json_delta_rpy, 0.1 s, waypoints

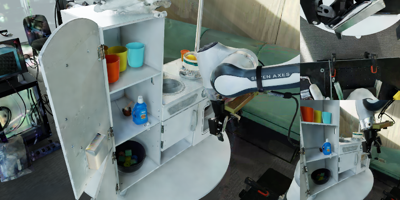R 280 81 -14, -30 -16 -94, -3 -98 17, 92. Camera -59 755 589, 64 -54 -54, -65 -76 0

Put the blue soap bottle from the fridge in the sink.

{"arm": {"position": {"x": 6.7, "y": 4.6, "z": 2.2}, "grip": 0.66}}
